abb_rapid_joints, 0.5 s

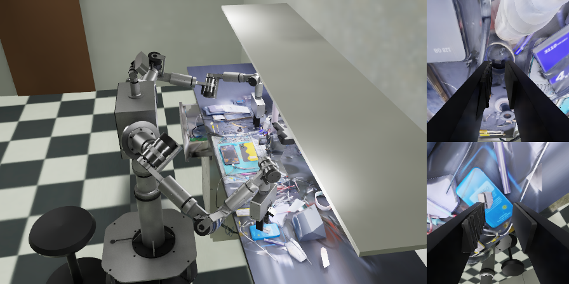R joints 128 -44 -70 -82 48 132 48, 412 -539 65, 3 -2 -100, -65 -76 0, 37. L joints 9 81 -52 -38 -56 100 -40, 573 259 27, 0 0 -100, 1 -100 0, 17. Camera 68 -1616 1218, 11 82 -56, 99 -14 0
T_ROB_R: MoveAbsJ [127.9,-44.2,-70.0,-82.4,47.8,132.1,47.5], vmax, fine, tool0;
T_ROB_R: g_MoveTo 36.5;
T_ROB_L: MoveAbsJ [8.8,81.2,-51.9,-38.2,-55.9,100.4,-39.8], vmax, fine, tool0;
T_ROB_L: g_MoveTo 17.5;

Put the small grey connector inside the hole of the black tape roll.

T_ROB_R: g_MoveTo 35.8;
T_ROB_L: MoveAbsJ [17.7,76.4,-53.4,-68.0,-51.4,105.1,-54.9], vmax, fine, tool0;
T_ROB_L: g_MoveTo 16.7;
